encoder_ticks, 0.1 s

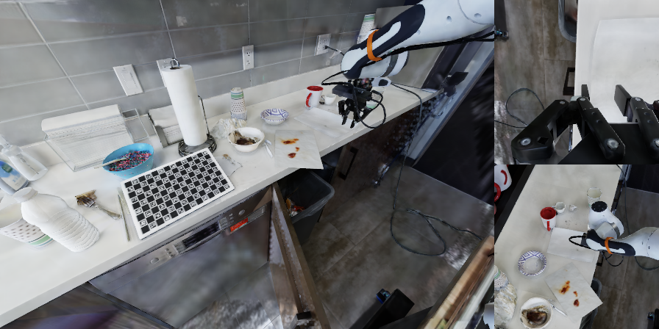R joints -7 38 -22 -89 16 125 54, 641 -289 44, 0 -1 -100, 100 5 0, 38. Camera 243 468 451, 67 -37 -65, -52 -85 -5
1970,2483,1803,1041,2230,3465,2657,38

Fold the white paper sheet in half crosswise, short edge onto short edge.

1966,2500,1807,1054,2236,3469,2651,39
